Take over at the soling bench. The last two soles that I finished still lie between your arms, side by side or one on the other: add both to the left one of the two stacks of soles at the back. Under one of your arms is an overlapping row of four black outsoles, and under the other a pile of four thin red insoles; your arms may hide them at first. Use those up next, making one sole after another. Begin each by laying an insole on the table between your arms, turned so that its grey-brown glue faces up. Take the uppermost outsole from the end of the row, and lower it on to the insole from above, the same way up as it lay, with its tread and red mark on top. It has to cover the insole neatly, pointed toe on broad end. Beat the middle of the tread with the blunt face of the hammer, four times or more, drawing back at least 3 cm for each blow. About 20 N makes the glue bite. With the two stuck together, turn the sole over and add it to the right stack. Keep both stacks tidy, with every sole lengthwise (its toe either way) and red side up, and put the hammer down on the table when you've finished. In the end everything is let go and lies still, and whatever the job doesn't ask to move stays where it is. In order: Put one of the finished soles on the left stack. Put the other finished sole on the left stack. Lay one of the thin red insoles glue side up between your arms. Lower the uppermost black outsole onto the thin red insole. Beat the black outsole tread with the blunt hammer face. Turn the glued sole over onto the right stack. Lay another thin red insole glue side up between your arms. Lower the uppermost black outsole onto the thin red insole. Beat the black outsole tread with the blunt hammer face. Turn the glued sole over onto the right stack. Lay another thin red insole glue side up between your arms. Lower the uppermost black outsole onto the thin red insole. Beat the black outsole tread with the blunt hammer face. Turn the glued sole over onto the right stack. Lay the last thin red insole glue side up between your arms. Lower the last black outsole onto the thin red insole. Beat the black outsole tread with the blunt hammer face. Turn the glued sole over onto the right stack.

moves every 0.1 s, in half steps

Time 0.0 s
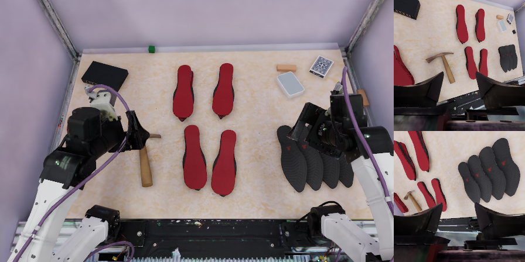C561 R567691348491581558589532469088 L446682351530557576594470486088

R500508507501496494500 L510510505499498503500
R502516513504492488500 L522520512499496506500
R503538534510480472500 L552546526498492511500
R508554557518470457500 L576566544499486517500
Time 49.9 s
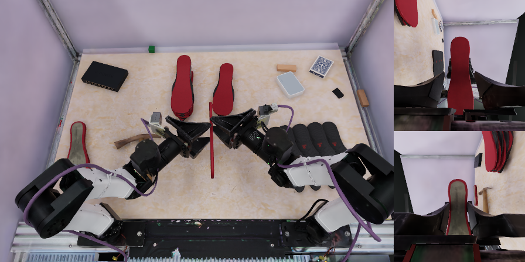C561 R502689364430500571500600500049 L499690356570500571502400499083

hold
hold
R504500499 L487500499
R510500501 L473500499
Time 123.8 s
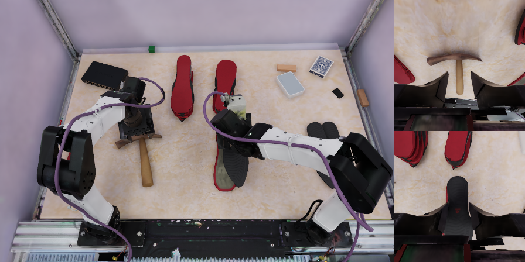C561 R517719367495572569600499508057 L441725370495596527598500518061

R452520514505524508490
R485526517507520503490
R503510519508516502490
R504498521511512502490
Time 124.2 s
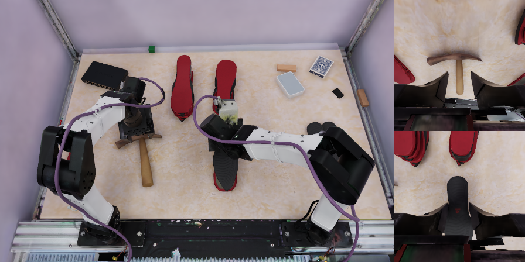C561 R512723367498573568600500503057 L441725370495596527598500518061

R504492521511510502490
R506494520510508501490
R506496517509508499490
R507496515509508499490
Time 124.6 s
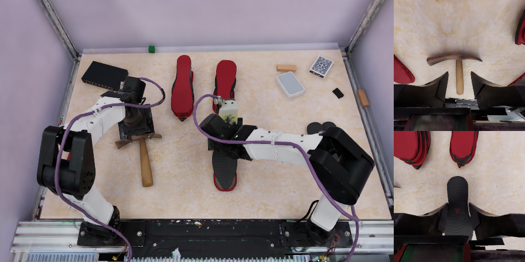C561 R512723368498571570600502502057 L441725370495596527598500518061

R508498512506508498490
R505500508503506498490
R505502504
R502502503
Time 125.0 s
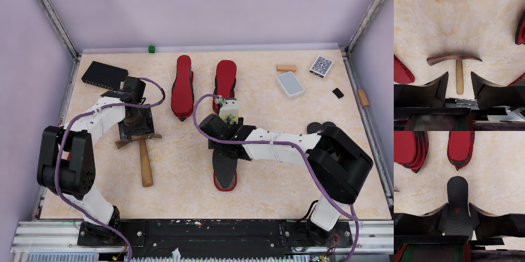C561 R513723369500570571600501499057 L441725370495596527598500518061

hold
hold
hold
hold
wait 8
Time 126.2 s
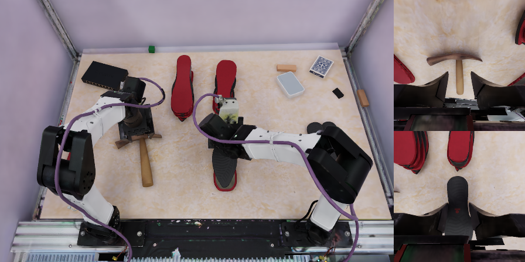C561 R513722369500570572600501499057 L441725370495596527598500518061

hold
hold
hold
hold
hold
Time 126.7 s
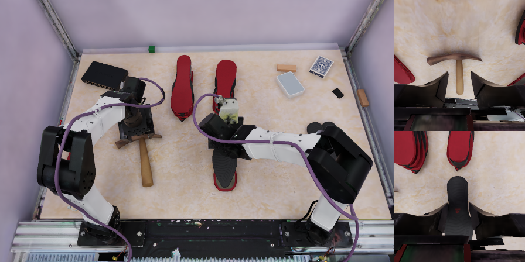C561 R513722369501570572600501499057 L441725370495596527598500518061

R502512499 L501514502500500500485
R502526499 L501528502500500500485
R502536499 L499542503500500500489
R502542499498498501490 L501546509
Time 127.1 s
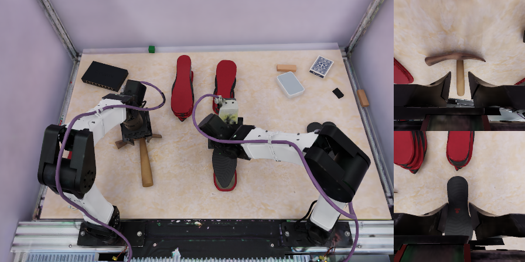C561 R513724369501570571600500498057 L440729368494597524598502518047

R503542498 L503540515
R503534498 L503526519506500498500
R501528497 L504520521508500497500
R499526496 L503518519508500497500
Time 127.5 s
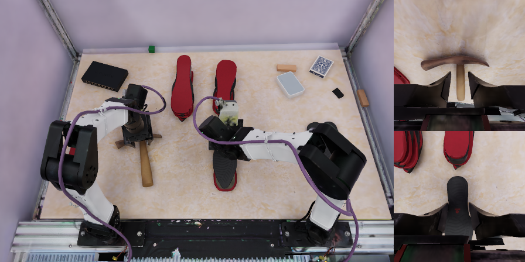C561 R513728370502570571600500497057 L440734369494597524598502518047

R500526493 L503520515506500498500
R502526492 L503516515
R502524492497498502490 L503516515
R502522492 L504516514
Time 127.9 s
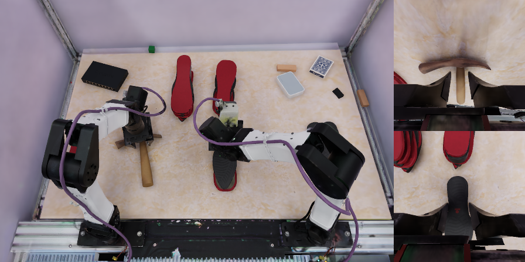C561 R513729370502570571600500497057 L440736369494597525598501518047

R502518492 L503514512
R502516492 L503512512
R500516493 L503506512
R500516493 L503504512
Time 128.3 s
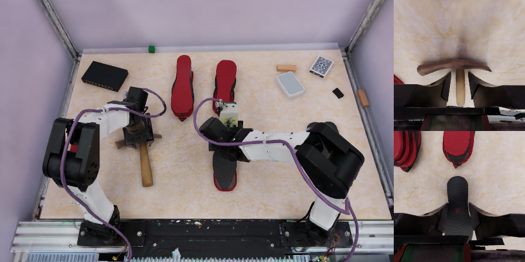C561 R513730370501571571600501498057 L440737369494597525598501518047

R500514493 L504504509
R501510494 L504504509
R499504498 L503504508
L502502506
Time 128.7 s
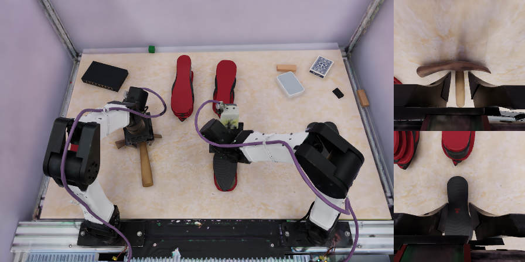C561 R513731369500571570600501498057 L440738370494596526598501518047

hold
hold
hold
hold
hold
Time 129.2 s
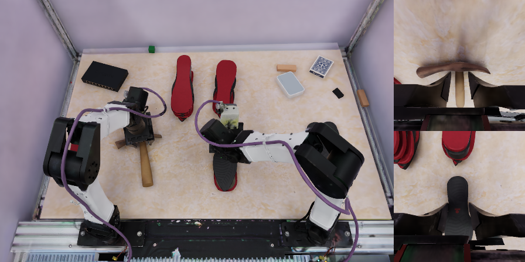C561 R513731369500571570600501498057 L440738371494596527598501518047

R500500500499500498530 L499500498500500500460
R500500500499500498530 L500500500500500500460
R500500500500500500527 L500500500500500500468
L502500499500500500480
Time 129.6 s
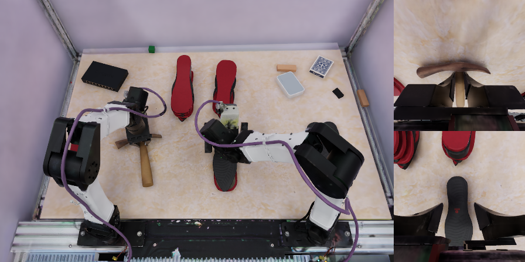C561 R513731369500571570600501498086 L440738371494596527598501518022

L502500499500500500480
L500500500500500500480
hold
R500488500 L500488500
R500478500 L500474500
R502450499 L500440500
R503422501 L500406500
R522406490 L501368502
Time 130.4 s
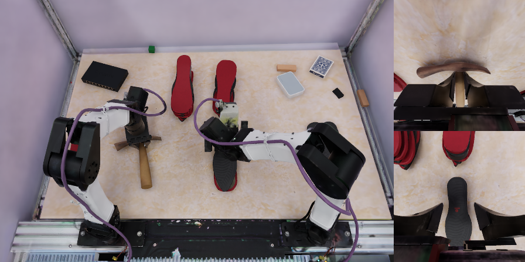C561 R513728369501571570600501498086 L440736368494598521598502518022

R545400481 L504336517509500499490
R591428457499498498500 L507322522514500496490
R627462441496498493500 L508328512511500495490
R655498423490496488500 L527352490508504483490
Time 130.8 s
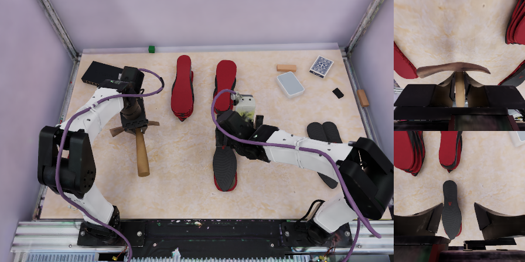C561 R522715367499569573600505497086 L441718372495597525598500518022

R659510418490496488500 L545372473506508470490
R650508422491494489500 L579390460509514449490
R640506426492492491500 L608398461514518434490
R606508438492490491500 L630402465520522420490
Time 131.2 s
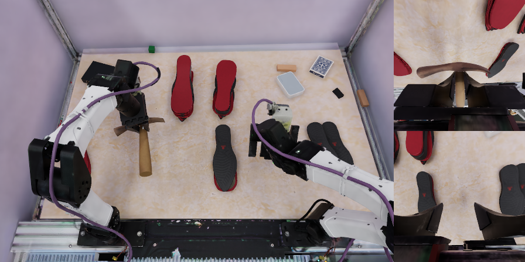C561 R549714356502569572600503494086 L449705367516596525597481513022

R576516448492488491500 L642412465522522412490
R537522462489488490500 L653420460520524406490
R518524472487488492500 L661416465520526403490
R506520480488490493500 L665404471524526398490
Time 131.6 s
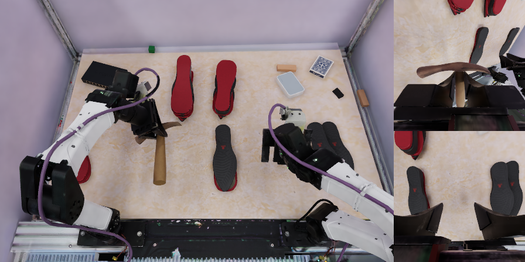C561 R555714353501570571600502497086 L466703359549583525585448505022

R504516483492494495500 L667392477527528394490
R505514485492496495500 L667382477529528390490
R506514487494496494500 L666370476531530389490
R504514488495496496500 L664360474532530388490
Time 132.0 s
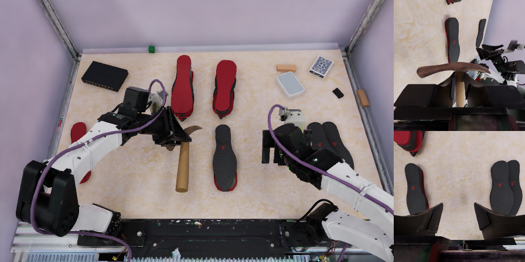C561 R555715352501571570600501498086 L483702355575562523563423499022

R503510491 L661348472535532384490
R501506494 L653338472536532383490
L653340467538532382490
L635354462534532392490
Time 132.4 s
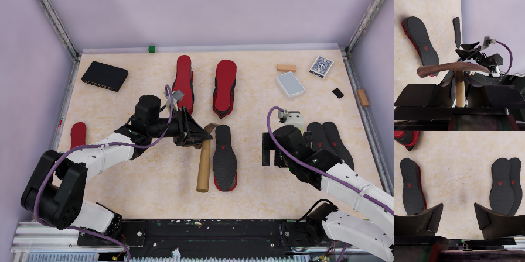C561 R556717351501573569600499499086 L502696353593530521532406492022

L618360454533530400490
L589362454533528414490
L563364457533524426490
L538372463533518440490
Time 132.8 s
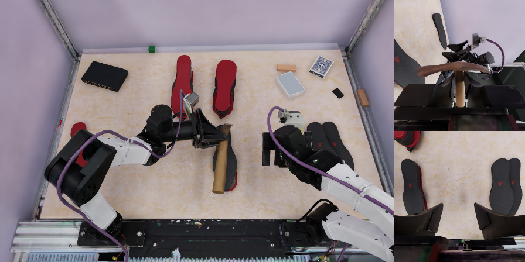C561 R556716351501572569600499499086 L514693351599508515510401490022

L516380470532514453490
L505392478529510464490
L502406482526508471490
L504418483522506476490
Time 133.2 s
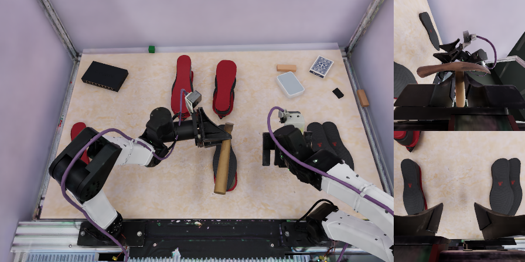C561 R556716351501572569600499499086 L515689350599499513501401486022

L505422485521506477490
L503428486522504479490
L502432489520504480490
L501440494520502482490
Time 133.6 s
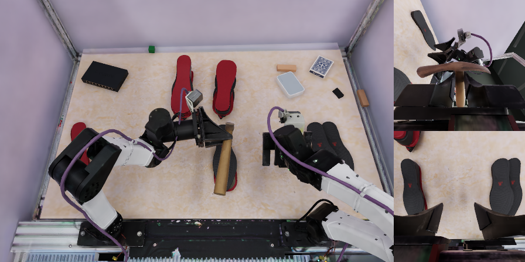C561 R556716351501572569600499499086 L516685348599495511497401484022

L500452500517500486490
L501468504512498492490
L503484508507498496490
L503496508
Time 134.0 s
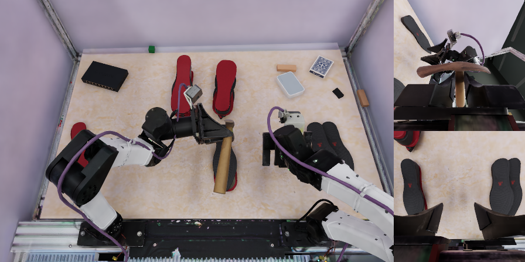C561 R556716351501572569600499499086 L515678347599488509490403476022

L502506506
L502510506
L502512506
L501510504
L501510504
L501510504
L501510504
L501510504
L501510504
L502510503
L501520504
L499532503499498498490
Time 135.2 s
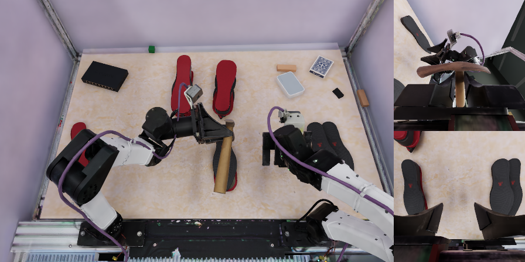C561 R556716351501572569600500499086 L516679348599488508490403477022

L497556499504498495490
L492576495508498490490
L493672493489498517490
L495758492470498541490
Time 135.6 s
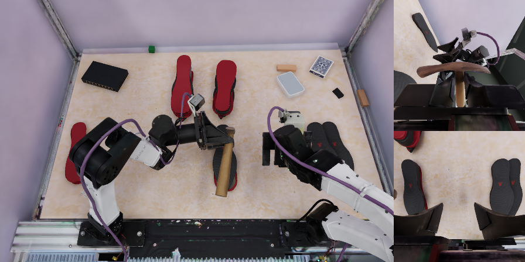C561 R556716351501572569600500499086 L517697349599493509495402482022

L492698488478500536490
L491608487490500521490
L485430488517498486490
L481328486528498465490
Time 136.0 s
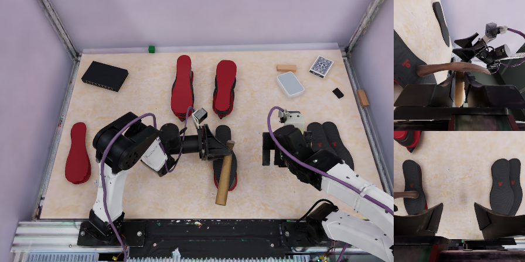C561 R556716351501572569600500499086 L518710348600500508501401486022

L481326486528498465490
L481346481526500466490
L487528487499500503490
L496698493470500538490
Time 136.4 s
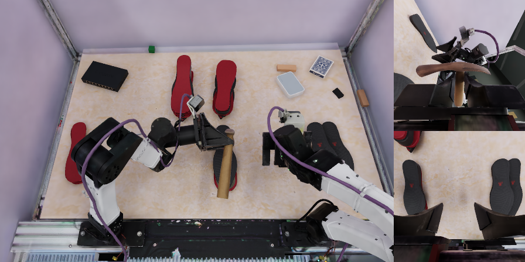C561 R556716351501572569600500499086 L517695348599489509492403477022

L497700495468500540490
L493638490476500530490
L486430483513502487490
L482324490526498466490
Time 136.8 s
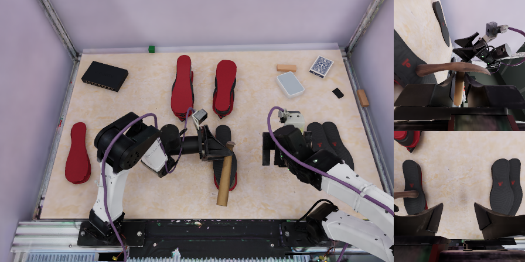C561 R556716351501572569600500499086 L518711348600500508501401485023

L481324489526498466490
L480346484526500466490
L485530488498500504490
L495700496468500540490
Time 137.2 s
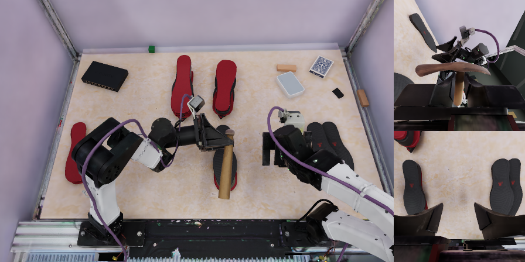C561 R556716351501572569600500499086 L517696348599489509492403477023

L496698498470500541490
L492636491479500530490
L485428488513500487490
L481322489525498465490
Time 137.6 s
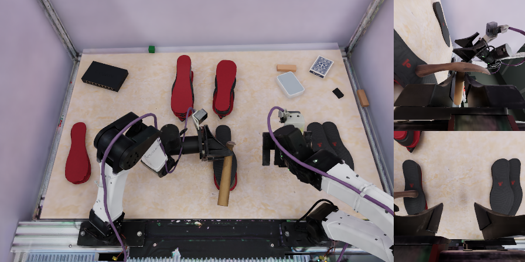C561 R556716351501572569600500499086 L518711348600500508501401485023

L481324489525498465490
L480348484526500466490
L485532488498500504490
L495698496470500538490
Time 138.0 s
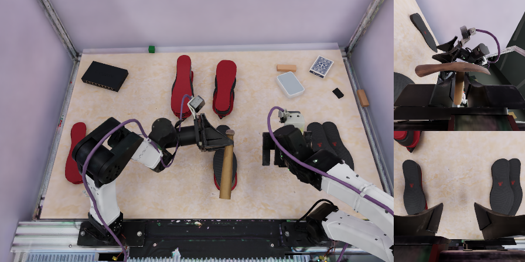C561 R556716351501572569600500499086 L517696348599490509492403478023

L495696496470500538490
L490634492479500530490
L485428488513500487490
L481322489524498468490
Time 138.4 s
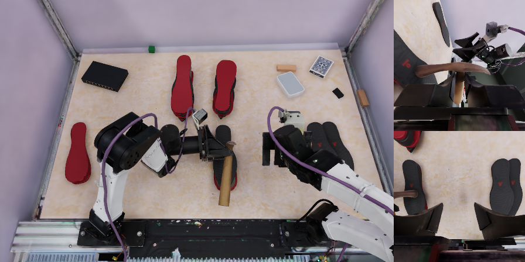C561 R556716351501572569600500499086 L518711348600500509501401485023

L480324487523498466490
L479348485524500468490
L485536488496500505490
L495706496470500541490
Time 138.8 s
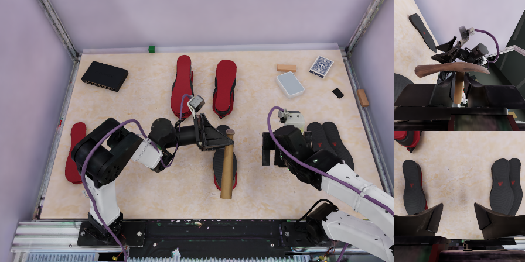C561 R556716351501572569600500499086 L517695348599489509491403477023

L496702498470500541490
L490638492476500530490
L484428487513500487490
L481322489523498466490
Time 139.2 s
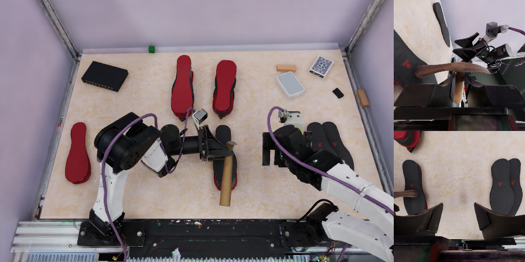C561 R556716351501572569600500499086 L518711348600500509501401485023

L450312489523498469490
L421324489523500473490
L393416500507494507490
L381506511488490544490
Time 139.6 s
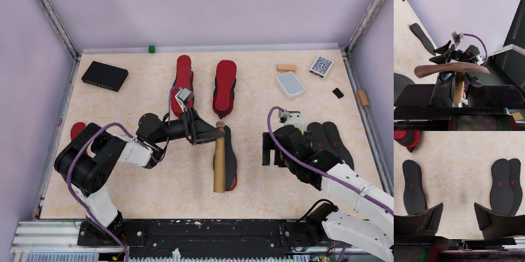C561 R556716351501572569600500499086 L508683351598486513491405470023

L383568514470486572490
L384594513464484583490
R484500505 L383614511459484591490
R469500511 L374618515456482598490
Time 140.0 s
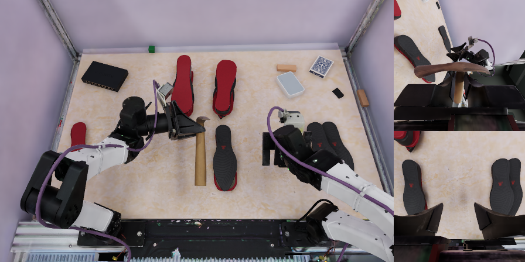C561 R556716351501572569600499499086 L496688356597511523516404477023

R425498527 L357608514459480603490
R385488544507502503500 L343600512463480608490
R352474565513506508500 L335594503462480611490
R340468573518510512500 L333594492459482610490
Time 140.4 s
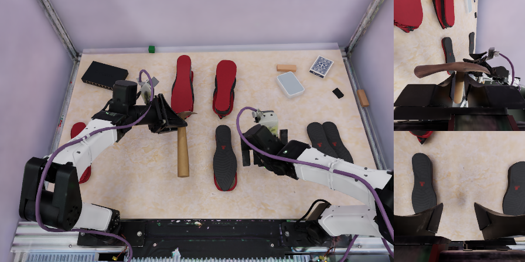C561 R539721354501576565600495505086 L478698367576554536560420493023

R344468575519514514500 L337598484454482606490
R347472573518514512500 L347604478450484599490
R385494558514512510500 L359600470449482590490
R421514544513510508500 L365584476455482584490
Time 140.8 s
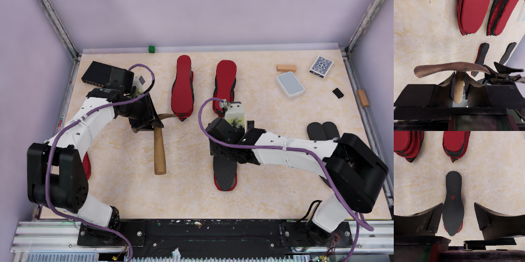C561 R516721363500573569600498503086 L457710372537587532590457513023

R466522525509510506500 L378572481464482573490
R483520518508508505500 L392568484469484566490
R489504512508506505500 L423572476475490545490
R492498510507504503500 L446576468476494530490
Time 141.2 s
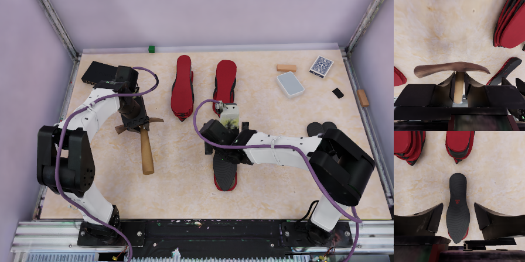C561 R513725365500572570600500500086 L445719374509596527596485522023

R499498506506504501500 L467562464481498515490
L478556462484500508490
L483546456482500505490
R503502501 L484538453481500503490
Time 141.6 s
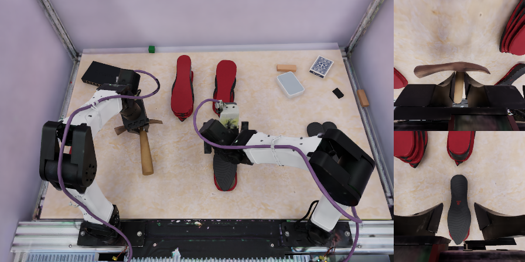C561 R513724365500570571600501500086 L443724376504596528597489524023

R504502499 L486530452481500503490
R503502498 L486528449479500501490
R502502499 L485528448478502503490
R502502499 L487528447478502503490
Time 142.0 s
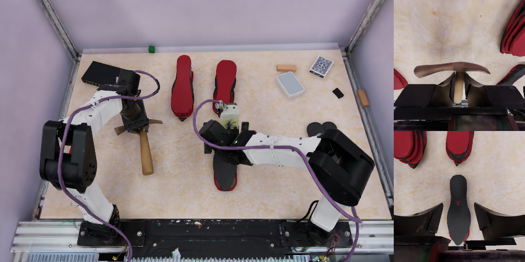C561 R513724365501570572600500499086 L442725376503596527597490524023

L489524450479502501490
L493516459484502501490
L497508473488502500490
L498502487493500500490
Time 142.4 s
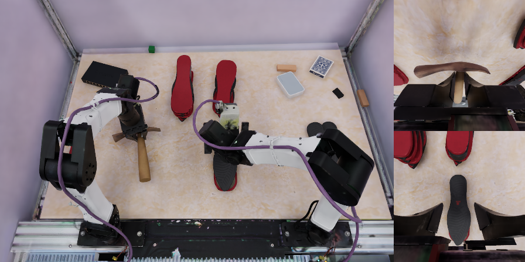C561 R513724365501570572600500499086 L440727370502598520597493524023

L501500494
hold
L502498503
L503498505
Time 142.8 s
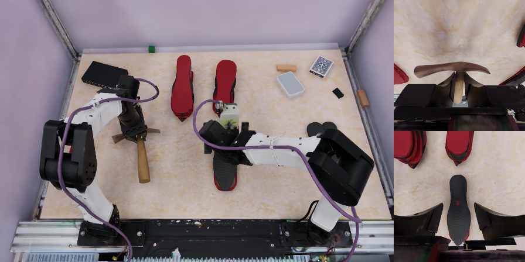C561 R513724365501570572600500499086 L440727370502598519597494524023

L503498505
L503496505
L503496505
L502496506
L502496506
L501496504
L501496504
L501496504
L501496504
L501496504
L501496504
R500516500 L501510504504498499490
R500530500 L499524503506498501490
R497528499 L499526503
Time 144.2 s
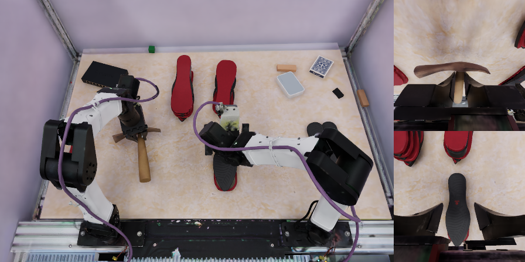C561 R514727365502570571600498499086 L441728371503598520597492524023

R495528503 L498536497504498499490
R490518507 L496542491503498501490
R488516508504500507500 L496546486
R488518508 L497542488501496502490
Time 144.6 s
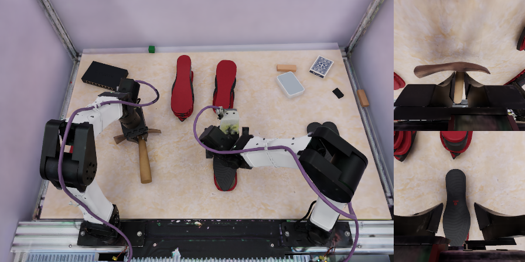C561 R515731364503571571600498499086 L441731371503597522597492524023

R488514508 L497536492
R488512508503502505500 L497534492
R490512507 L496536491501496502490
R490510507 L495534489
